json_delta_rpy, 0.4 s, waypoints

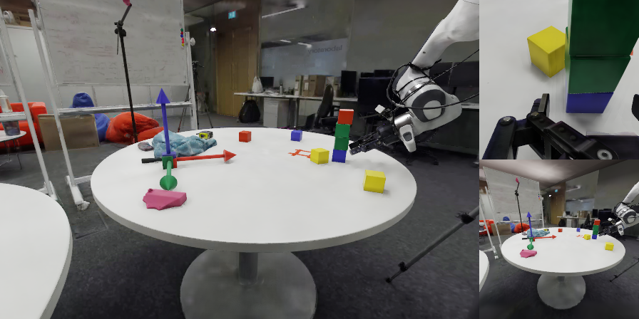R 600 -250 48, 76 36 -54, 42 -91 -1, 89. Camera 236 660 308, 70 -64 -32, -67 -74 0

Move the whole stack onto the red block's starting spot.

{"arm": {"position": {"x": 28.5, "y": 11.8, "z": -27.0}, "rotation": {"roll": -0.9, "pitch": 1.0, "yaw": 0.3}}}
